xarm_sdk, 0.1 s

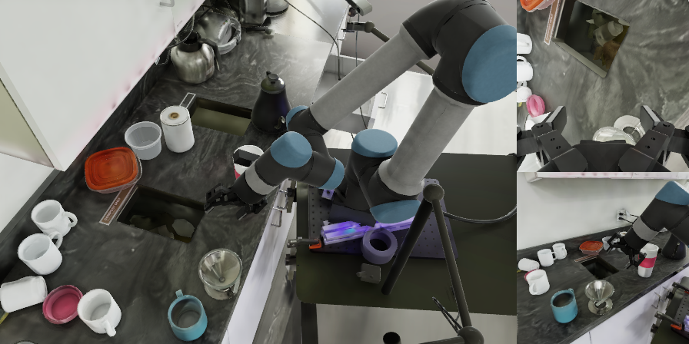R 324 301 161, 53 19 -82, -72 -40 -56, 85. Camera 62 809 1018, 20 -60 -78, -95 -32 0
arm.set_servo_cartesian([323.6, 300.9, 160.8, -145.7, -4.5, -64.0])
arm.set_gripper_position(850)

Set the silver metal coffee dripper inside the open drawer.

arm.set_servo_cartesian([261.9, 350.9, 134.4, -147.2, -1.4, -58.0])
